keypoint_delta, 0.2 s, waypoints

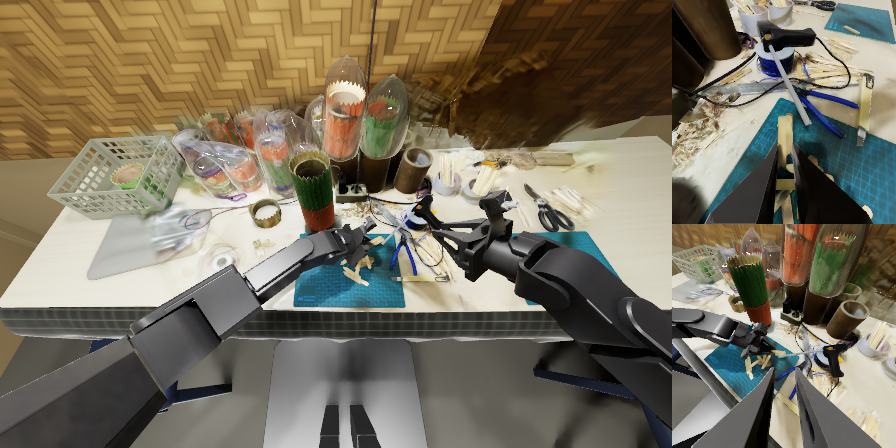R 203 360 198, -49 53 69, 82 0 58, 23. L 96 571 274, 72 60 35, 44 -1 -90, 16. Base. Camera 614, 0 86 51, 100 0 0

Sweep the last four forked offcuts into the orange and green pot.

R500500500496500497503500503 L487463493479511525491511495 B500500500
